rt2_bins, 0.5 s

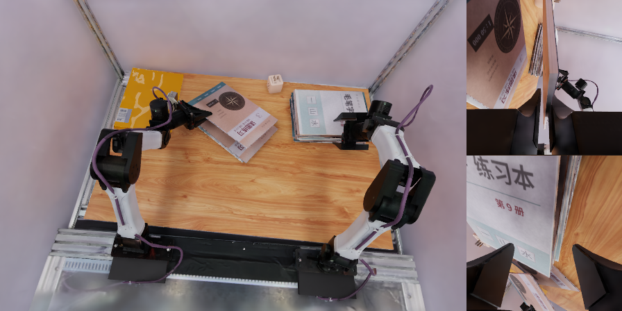R 460 -362 99, 48 3 -88, -87 -5 -48, 80. L 482 137 118, 65 -72 -25, 23 -13 97, 5. Camera -42 17 921, 41 1 -91, 7 -100 2

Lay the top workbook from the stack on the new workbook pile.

0 116 128 92 129 129 128 12 127 131 90 141 145 130 199
